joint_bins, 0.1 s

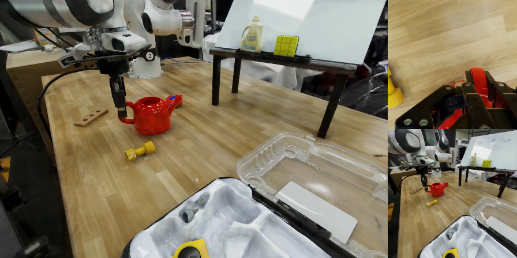R joints -2 25 13 -135 -16 159 57, 488 120 62, -1 0 -100, 53 85 0, 15. Camera 213 -372 318, 66 55 -51, 64 -76 0

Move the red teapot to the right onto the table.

129 128 128 128 128 128 129 166
